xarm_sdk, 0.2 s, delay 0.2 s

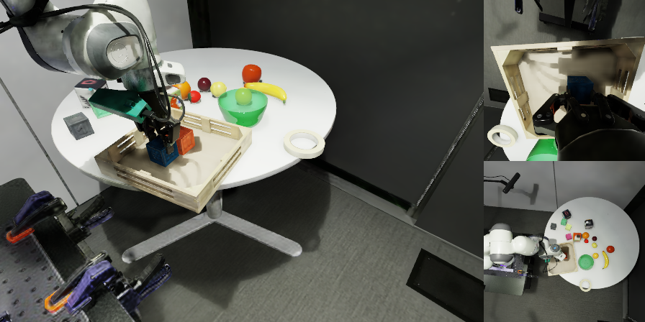R 471 80 58, 0 0 -100, -19 98 0, 48. Camera 190 -440 483, 57 50 -65, 65 -76 -1
arm.set_servo_cartesian([471.2, 80.3, 57.8, 180.0, 0.0, -169.0])
arm.set_gripper_position(464)

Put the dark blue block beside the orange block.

arm.set_servo_cartesian([467.6, 79.7, 58.7, 180.0, -0.2, -168.9])
arm.set_gripper_position(83)
